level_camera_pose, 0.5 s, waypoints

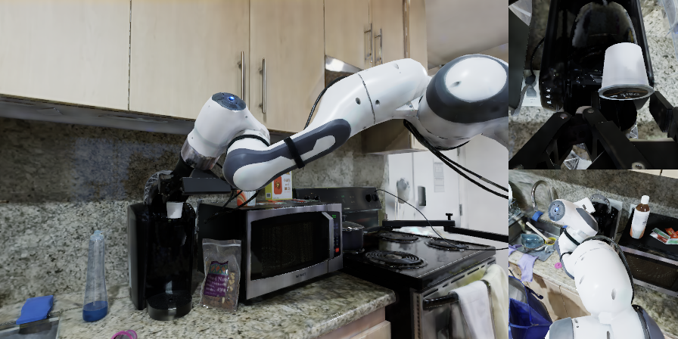R -222 44 723, -50 62 60, -77 -1 -63, 50. Camera 375, 0 -5 100, 100 0 0
R444511431450562560423499437050

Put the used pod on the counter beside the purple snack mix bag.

R476550422467562571409500458009
